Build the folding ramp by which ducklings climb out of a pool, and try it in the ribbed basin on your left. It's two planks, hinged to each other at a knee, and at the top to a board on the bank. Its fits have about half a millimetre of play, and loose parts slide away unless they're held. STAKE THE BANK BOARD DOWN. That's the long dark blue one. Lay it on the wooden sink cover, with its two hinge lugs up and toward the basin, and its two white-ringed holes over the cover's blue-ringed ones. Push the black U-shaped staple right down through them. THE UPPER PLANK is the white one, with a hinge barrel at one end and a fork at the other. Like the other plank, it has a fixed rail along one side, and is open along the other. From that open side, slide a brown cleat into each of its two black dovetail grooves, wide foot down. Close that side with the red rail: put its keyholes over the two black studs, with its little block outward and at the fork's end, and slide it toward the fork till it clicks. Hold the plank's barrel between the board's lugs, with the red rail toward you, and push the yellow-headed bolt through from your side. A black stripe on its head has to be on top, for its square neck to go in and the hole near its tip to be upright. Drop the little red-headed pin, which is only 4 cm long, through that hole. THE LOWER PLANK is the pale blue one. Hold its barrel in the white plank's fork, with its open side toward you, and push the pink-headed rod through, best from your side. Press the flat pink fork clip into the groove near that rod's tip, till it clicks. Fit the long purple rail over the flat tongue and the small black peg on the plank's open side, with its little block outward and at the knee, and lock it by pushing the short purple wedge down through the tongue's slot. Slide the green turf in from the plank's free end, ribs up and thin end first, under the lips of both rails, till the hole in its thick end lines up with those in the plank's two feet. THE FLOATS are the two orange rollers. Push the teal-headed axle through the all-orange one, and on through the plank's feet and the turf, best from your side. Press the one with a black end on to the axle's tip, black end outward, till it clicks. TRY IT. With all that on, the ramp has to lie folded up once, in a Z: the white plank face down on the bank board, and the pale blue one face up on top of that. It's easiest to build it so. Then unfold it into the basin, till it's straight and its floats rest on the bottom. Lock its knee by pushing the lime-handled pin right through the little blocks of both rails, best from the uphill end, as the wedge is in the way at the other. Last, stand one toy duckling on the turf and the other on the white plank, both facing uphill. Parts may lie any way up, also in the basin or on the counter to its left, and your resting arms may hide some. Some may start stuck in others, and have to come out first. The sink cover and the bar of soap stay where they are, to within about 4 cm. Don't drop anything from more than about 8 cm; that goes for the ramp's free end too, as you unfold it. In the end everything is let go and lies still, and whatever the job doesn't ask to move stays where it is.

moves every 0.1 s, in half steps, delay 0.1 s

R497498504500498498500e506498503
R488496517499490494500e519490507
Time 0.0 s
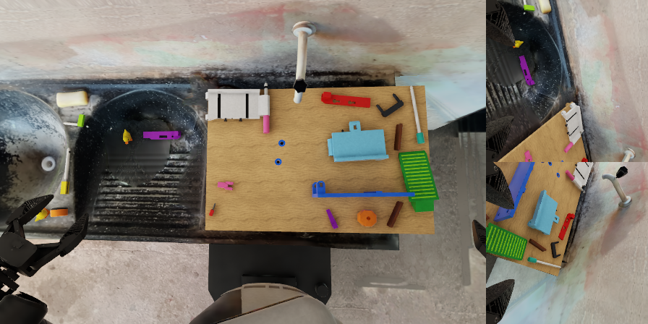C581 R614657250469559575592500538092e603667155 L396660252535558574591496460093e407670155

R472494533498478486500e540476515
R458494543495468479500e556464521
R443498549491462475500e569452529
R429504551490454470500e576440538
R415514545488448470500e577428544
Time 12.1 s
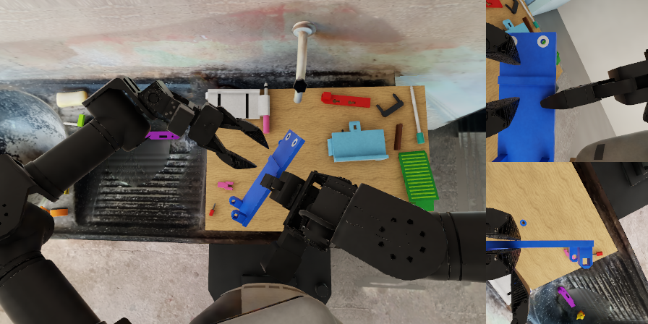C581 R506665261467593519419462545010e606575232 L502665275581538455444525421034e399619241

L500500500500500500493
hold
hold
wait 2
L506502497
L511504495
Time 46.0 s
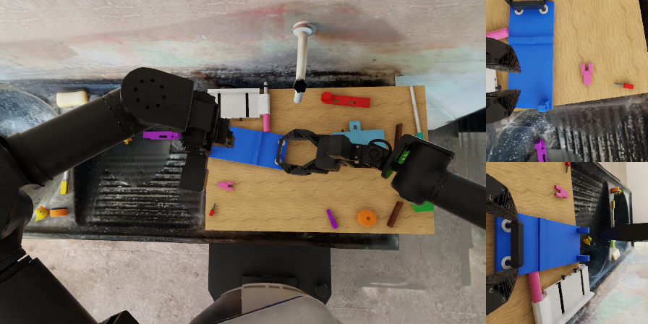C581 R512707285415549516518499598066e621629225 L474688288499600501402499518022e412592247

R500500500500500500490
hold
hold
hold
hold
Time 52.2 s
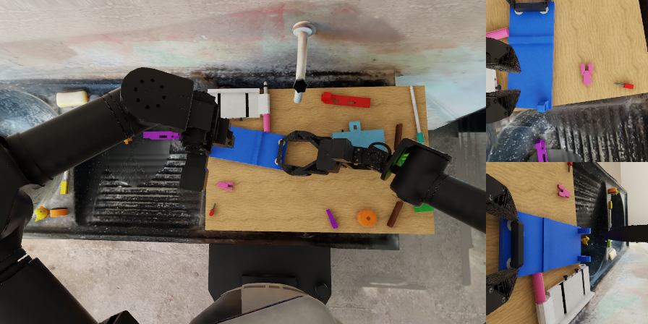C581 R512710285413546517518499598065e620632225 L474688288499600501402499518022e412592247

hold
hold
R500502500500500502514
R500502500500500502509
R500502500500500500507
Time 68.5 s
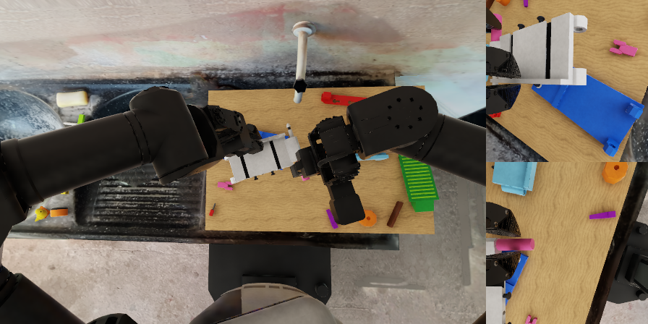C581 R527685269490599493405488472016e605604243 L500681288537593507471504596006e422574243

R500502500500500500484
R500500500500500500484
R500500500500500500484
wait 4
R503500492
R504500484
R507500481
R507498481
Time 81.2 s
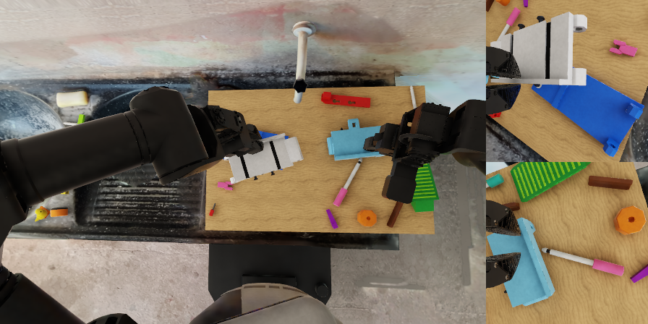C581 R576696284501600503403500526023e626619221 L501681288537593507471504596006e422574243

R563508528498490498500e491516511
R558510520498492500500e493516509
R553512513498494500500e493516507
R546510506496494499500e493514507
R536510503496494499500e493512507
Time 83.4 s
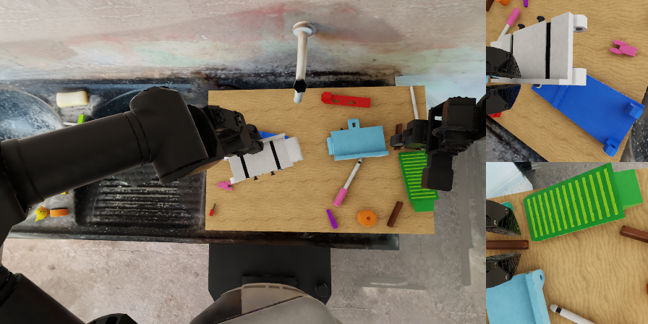C581 R596710288502600500401502514023e623627222 L501681288537593507471504596006e422574243

R500504500
R498500502500502502477
R498500502500502502477
R498500502500500500485
R498500502500500500494
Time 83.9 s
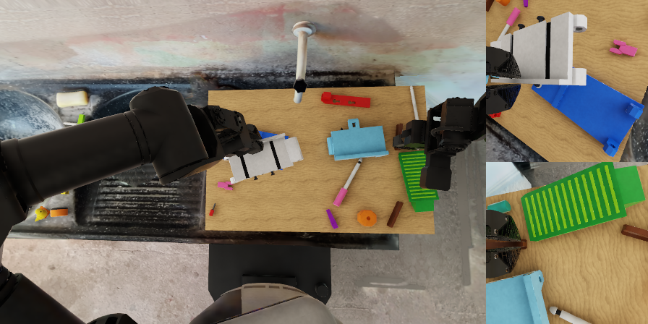C581 R596711288502600500401502515006e623627223 L501681288537593507471504596006e422574243

R498500502500500500494
R498500500500500500494
R500488500
R500478500
R504456503
R504442501
R504434503
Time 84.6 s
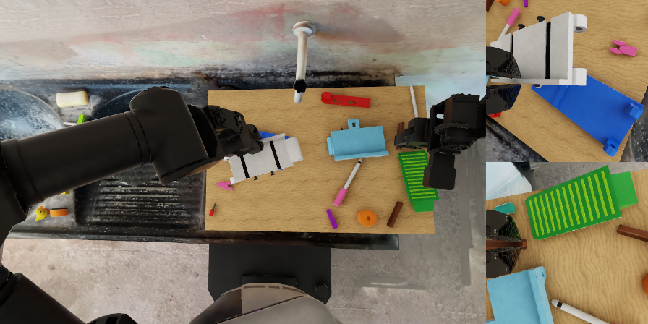C581 R595703288501600499401502515007e623625223 L501681288537593507471504596006e422574243

R504432501
R504458501
R504488501
R502502498
hold
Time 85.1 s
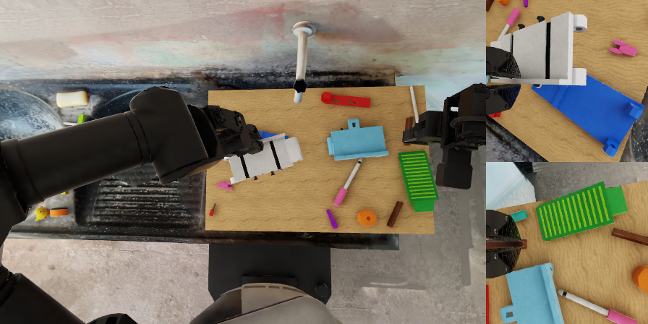C581 R595694288501600500401501515007e624622223 L501681288537593507471504596006e422574243

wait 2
R467488504499494504494e495496509
R378460508502480514494e480486532
R280424499505462523494e462472558
R239402462501450522494e448454572
R261402418496448514494e442442569
R324424400493456505494e449442554
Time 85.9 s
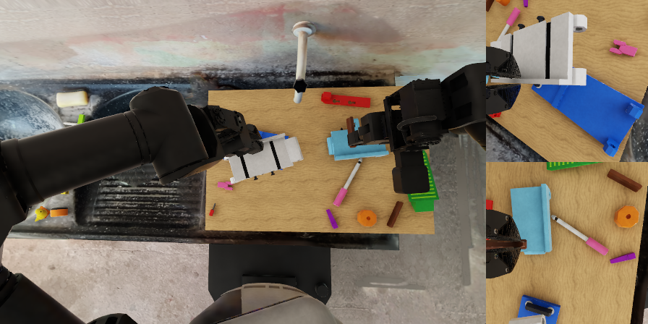C581 R551679283487599498402487488007e617616233 L501681288537593507471504596006e422574243

R401456422496470499494e466458532
R468484470498488498494e486480512
R495496495
hold
hold
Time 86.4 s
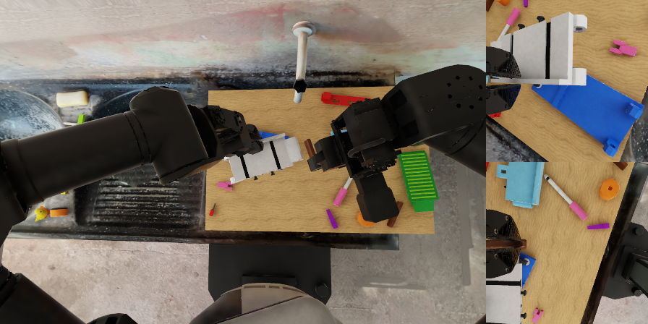C581 R533671271487599492405485471007e610608240 L501681288537593507471504596006e422574243

hold
R491500495e498494502
R469504478e491478505
R445510454498496502494e483456510
R440518438498494500494e474438511
R448528435e471426508
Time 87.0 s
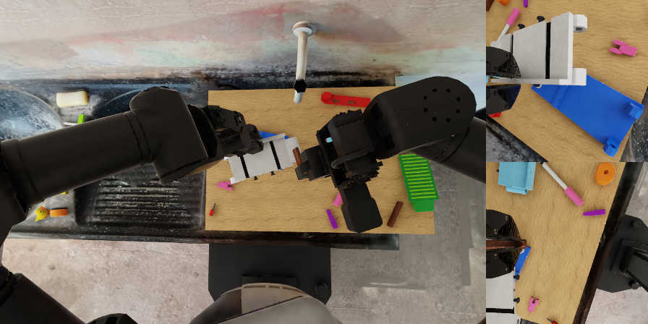C581 R523673263485598490406483471007e607601241 L501681288537593507471504596006e422574243

R464534439e471422502
R484534450503500494494e474426497
R499530464505504495494e481440491
R503520478e489462492
R505508491e495484495
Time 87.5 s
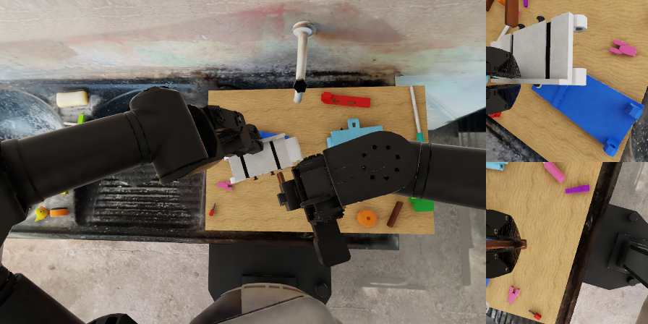C581 R517681251487599492405485472007e602586241 L501681288537593507471504596006e422574243

hold
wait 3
R500500502
R499500504
R499500506
R499498506
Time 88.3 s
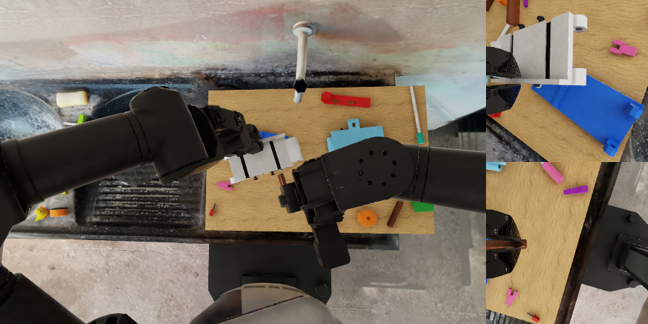C581 R518681252487599493405486473007e601585241 L501681288537593507471504596006e422574243

R499498504
hold
R498500502
hold
R498500502
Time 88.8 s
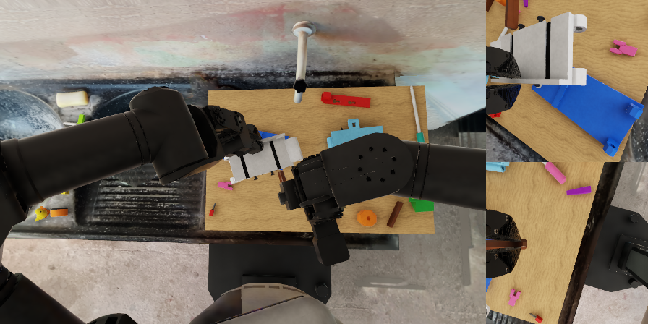C581 R517681253487599493405486473007e600585241 L501681288537593507471504596006e422574243

R498498502
R498498502498500502494
hold
R498500502
hold
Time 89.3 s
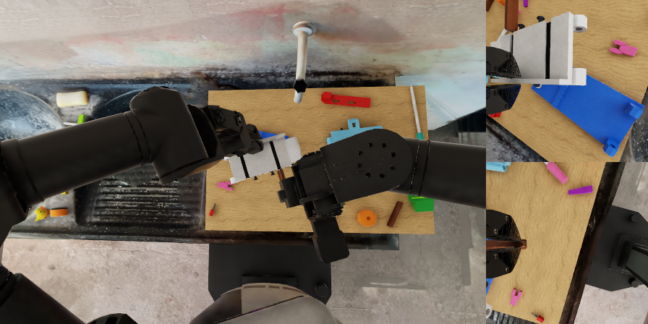C581 R517680254487599493405486473007e600585242 L501681288537593507471504596006e422574243

R498500502
R498500502
R498500502
R498500502
R498500502
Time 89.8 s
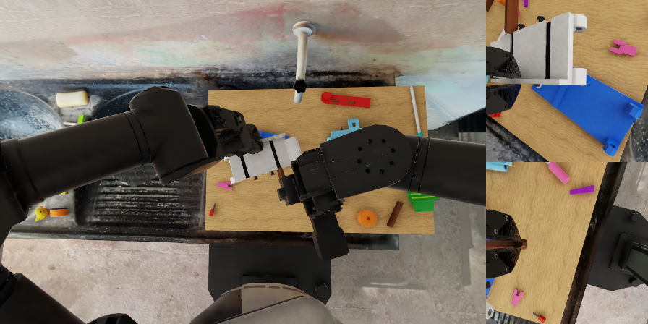C581 R517680255487599492405485473007e600585242 L500681288537593507471504596006e422574243

R497500504
R497500506
R497500506
R497500506
R497500504
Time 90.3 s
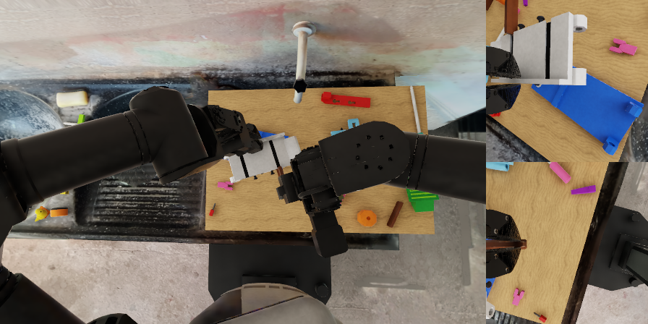C581 R517681256487599492405485473007e599585242 L500681288537593508471503596006e422574243

R497500504
R497500504
hold
R500500500
hold
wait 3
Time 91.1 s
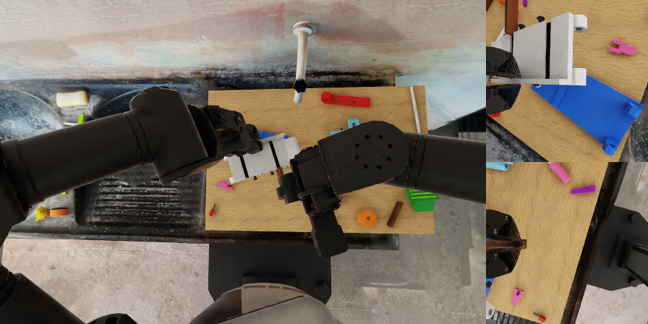C581 R516681256487599492405485473007e599585242 L500681288537593507471504596006e422574243

R499500504
R499498506
R499498504
R500498502 L497500504
R500500500 L496502503
R500500500 L496502503
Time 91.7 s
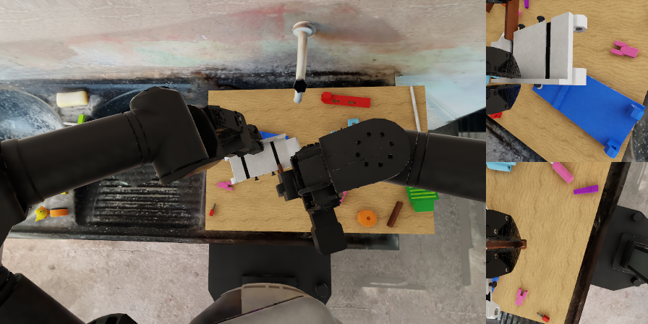C581 R516680257486599493405485473007e599585243 L501681287537593507471504596006e422574243

R498500502 L496502501
R498500502 L496502501
hold
R500500500
R500500502
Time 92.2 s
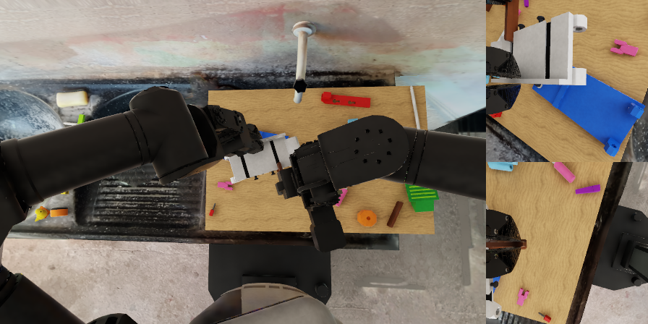C581 R516680258486599493405485473007e598585243 L501681288537593507471504596006e422574243

R500500502
R499500504
hold
hold
hold
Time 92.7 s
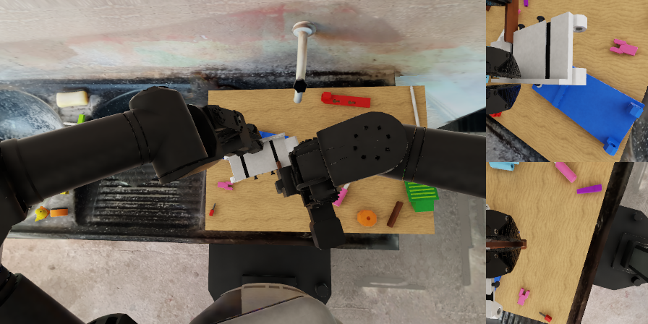C581 R516680259486599492405485473007e598586243 L500681288537593508471504596006e422574243

hold
hold
R497500510
R493500521
R493500525
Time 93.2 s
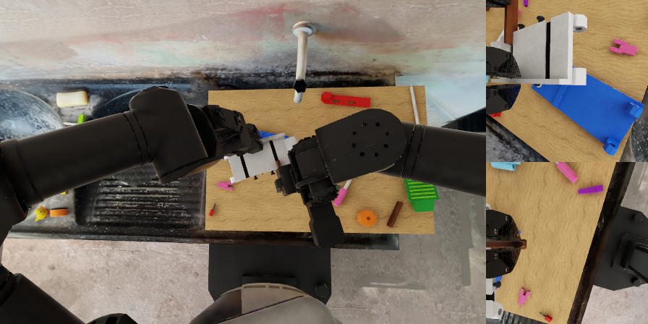C581 R515680261487599492405485473007e597586244 L500681288537593508471504596006e422574243

R493500523
R493502521
R493502519
R496500514
R496500514
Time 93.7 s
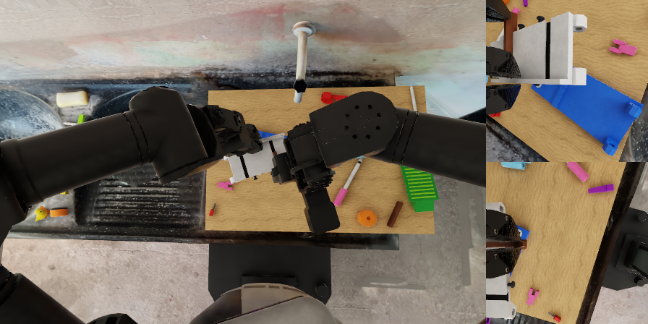C581 R514681266487599492405485473007e593587246 L500681288537593507471504596006e422574243

R496500514
R496502512
R496502512
R496500512
R496500514 L503498496
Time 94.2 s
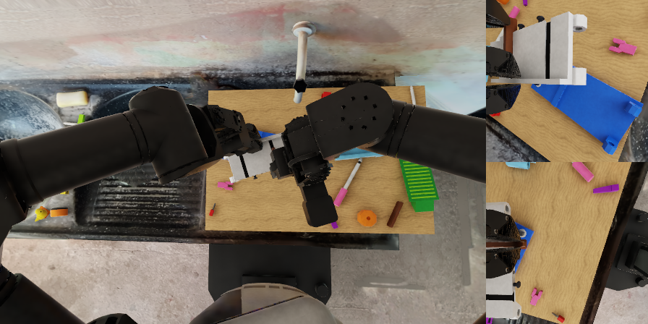C581 R513681268487599492405485472007e592587247 L500681288537593508471503596006e422574243

R496500514 L503498496
R496500512 L505500495
R497500508 L502500498
R497500508
R499500508
